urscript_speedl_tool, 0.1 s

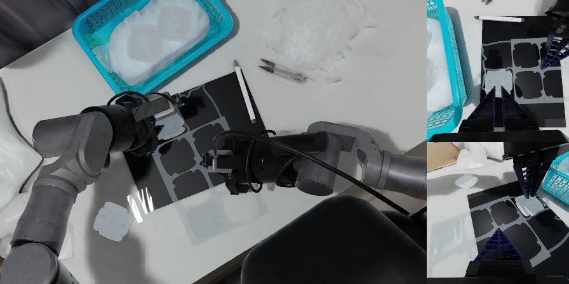R -19 1229 70, -78 62 -2, -2 0 100, 0. L -112 1215 154, 46 87 20, 40 0 -92, 15. Camera 1243, 0 100 9, 100 0 0

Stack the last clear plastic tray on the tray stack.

speedl(in_tool([0.000, 0.000, 0.000, 0.00, 0.00, 0.00]), a=5) # right
rq_move(255) # right
speedl(in_tool([-0.021, -0.002, 0.018, 0.00, 0.00, 0.00]), a=5) # left
rq_move(218) # left
